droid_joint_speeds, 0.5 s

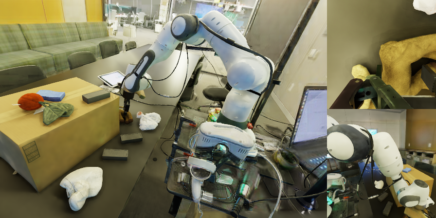R joints -31 60 12 -98 -8 162 -48, 619 -190 53, 11 9 -99, -49 87 2, 60. Camera 180 661 691, 17 -84 -52, -95 -28 15

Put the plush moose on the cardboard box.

[0.01, 0.07, 0.00, 0.07, -0.01, 0.00, 0.00, 0.77]
